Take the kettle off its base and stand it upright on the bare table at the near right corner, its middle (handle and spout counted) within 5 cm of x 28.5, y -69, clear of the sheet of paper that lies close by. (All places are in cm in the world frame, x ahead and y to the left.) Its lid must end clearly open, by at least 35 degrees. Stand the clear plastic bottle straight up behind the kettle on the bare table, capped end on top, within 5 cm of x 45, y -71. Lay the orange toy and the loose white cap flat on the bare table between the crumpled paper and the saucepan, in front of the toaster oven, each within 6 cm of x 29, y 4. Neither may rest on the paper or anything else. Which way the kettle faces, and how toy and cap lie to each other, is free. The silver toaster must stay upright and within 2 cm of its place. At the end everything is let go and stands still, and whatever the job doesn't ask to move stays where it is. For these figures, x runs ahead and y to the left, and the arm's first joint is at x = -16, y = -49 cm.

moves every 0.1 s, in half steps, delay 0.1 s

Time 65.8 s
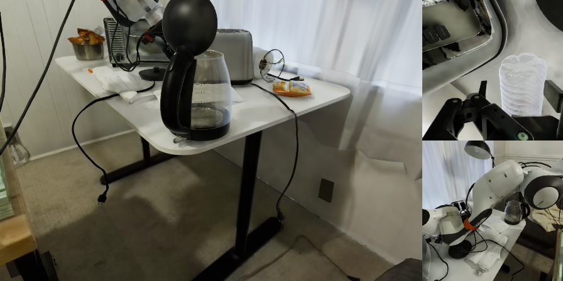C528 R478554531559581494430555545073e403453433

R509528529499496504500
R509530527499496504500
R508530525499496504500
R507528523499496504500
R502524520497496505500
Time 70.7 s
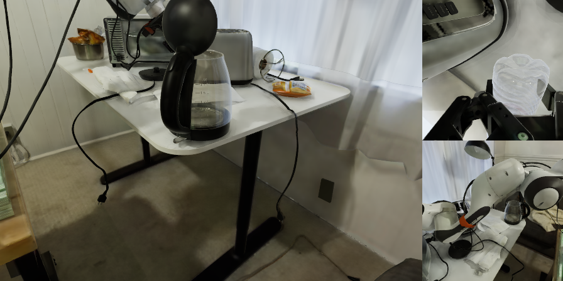C528 R477547535557582496428552546059e402451432

R421456437504508505490
R420458435506506504490
R425460438506506504490
R444466451506504504490
R452468457505502503490
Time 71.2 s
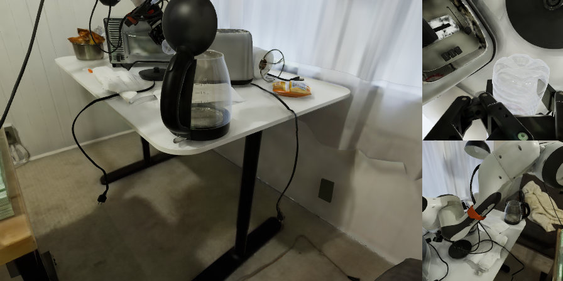C528 R461539526553584495429548552059e395432426

R460472467505502503490
R464476474
R469478481504500501490
R473480488
R479482492506498498490
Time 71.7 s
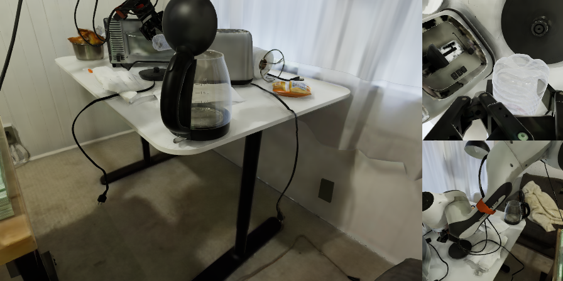C528 R455535520552586495430546555059e393424422

R484484495506498498490
R487484498
R489484499504498499490
R490484503
R494486506
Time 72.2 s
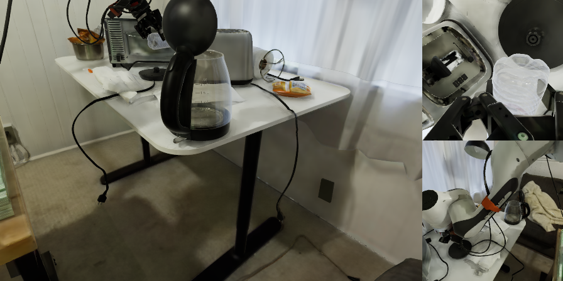C528 R452534517551586495430544557059e391420419

R497488509
R500490513
R501492515
R503492516
R502492514
